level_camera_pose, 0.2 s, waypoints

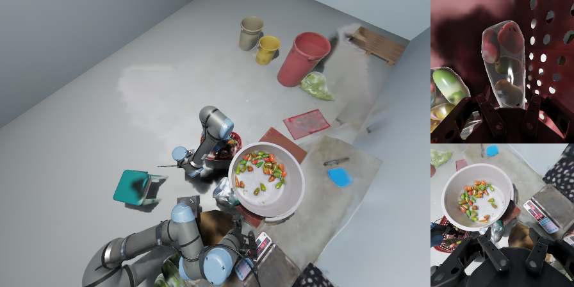R 136 729 -225, 45 89 3, 9 0 -100, 88. L 27 1339 307, -21 94 -28, -13 -31 -94, 80. Camera 1633, 0 95 30, 100 0 0
R534682194545589503509500400088 L507835327479594472487469406080

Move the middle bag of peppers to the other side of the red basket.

L507835326479594472487469406038
